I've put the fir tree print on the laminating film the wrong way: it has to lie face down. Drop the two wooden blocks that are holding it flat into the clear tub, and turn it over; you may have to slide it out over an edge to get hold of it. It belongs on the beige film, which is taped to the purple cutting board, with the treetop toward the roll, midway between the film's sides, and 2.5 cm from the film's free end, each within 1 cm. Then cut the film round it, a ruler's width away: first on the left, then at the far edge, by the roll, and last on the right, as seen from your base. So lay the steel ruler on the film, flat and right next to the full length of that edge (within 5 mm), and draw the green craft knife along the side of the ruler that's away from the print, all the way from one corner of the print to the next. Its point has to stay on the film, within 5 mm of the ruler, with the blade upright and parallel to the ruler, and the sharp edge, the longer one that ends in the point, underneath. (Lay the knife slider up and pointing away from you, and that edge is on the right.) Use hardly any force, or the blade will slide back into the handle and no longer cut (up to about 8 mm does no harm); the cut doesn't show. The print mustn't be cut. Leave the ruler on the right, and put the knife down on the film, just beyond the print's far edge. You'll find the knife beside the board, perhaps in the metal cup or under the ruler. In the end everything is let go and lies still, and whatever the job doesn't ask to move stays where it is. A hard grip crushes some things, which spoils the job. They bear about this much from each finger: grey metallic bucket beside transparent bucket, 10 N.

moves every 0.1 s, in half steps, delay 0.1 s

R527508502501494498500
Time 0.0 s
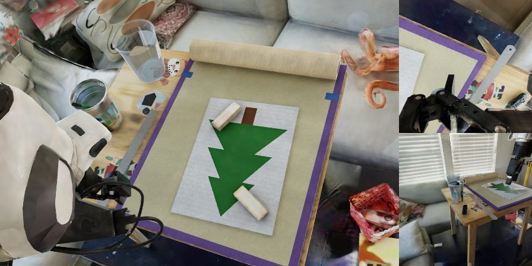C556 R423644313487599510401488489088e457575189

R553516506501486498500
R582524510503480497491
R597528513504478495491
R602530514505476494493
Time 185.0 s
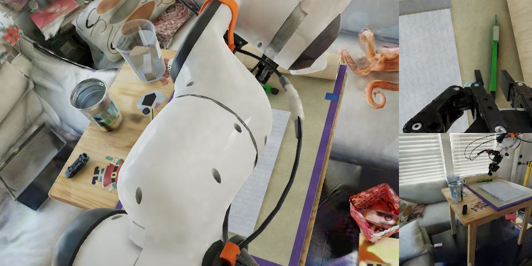C556 R498660389461590522545498589028e472586267

R440510438506460490500
R438512431508456488500
R452510442506464490500
R446508437508462491500
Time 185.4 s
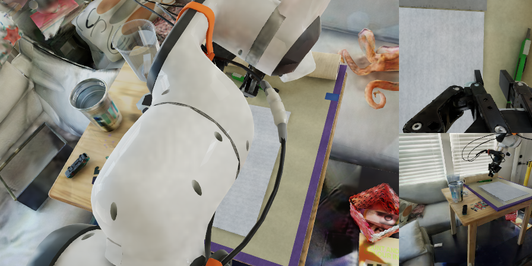C556 R491661382462591516530496595028e469582262

R443508432509458489500
R454508444508466491500
R447508438509462489500
R442510436512458486500
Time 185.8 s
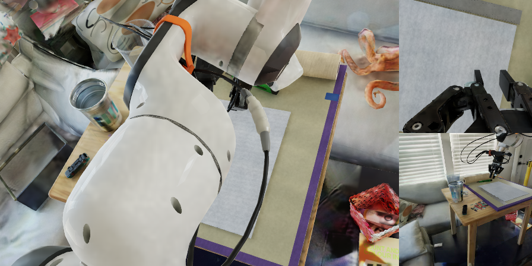C556 R483661374464593510512494599028e467579256

R455510448510466488500
R448510444510462488500
R445510439512458486500
R457510452512466489500
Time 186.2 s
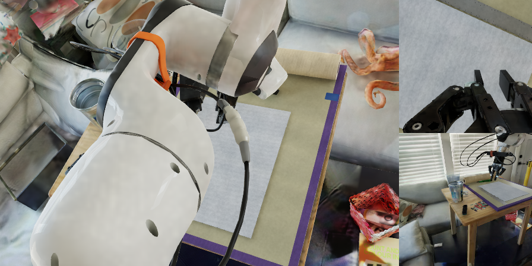C556 R475661365468595503491493599028e463575249

R451510447512462489505
R446510440513458488505
R458510453512464489500
R451510447512462489500
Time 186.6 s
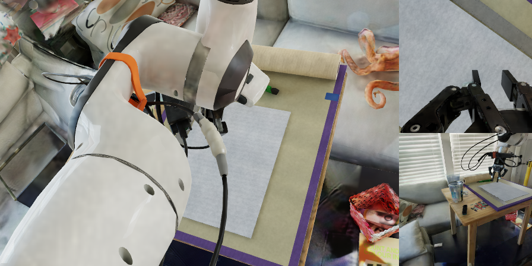C556 R469662359472596500475493597033e461573244

R446510443513456488500
R457510455512464492500
R451510450514462491500
R446510443513456488500
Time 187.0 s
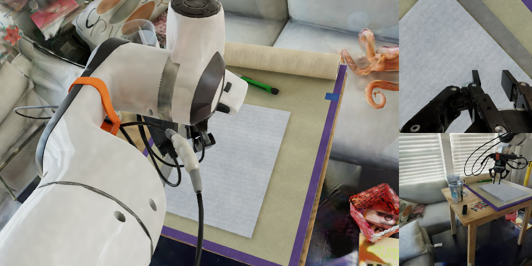C556 R461662350477597497456493590033e459571236

R458510453514464491500
R451510447512462489500
R446510443512456489500
R460510455512464492500
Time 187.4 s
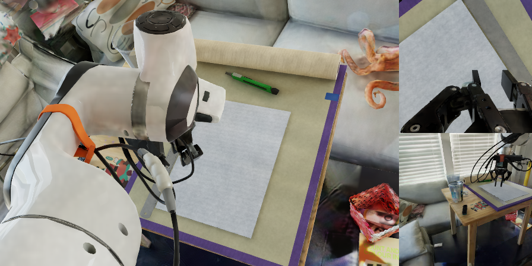C556 R455663344483598495442494581033e457570230

R453510451512460492500
R448510444514456491500
R459510456512464492500
R451508450514460491500
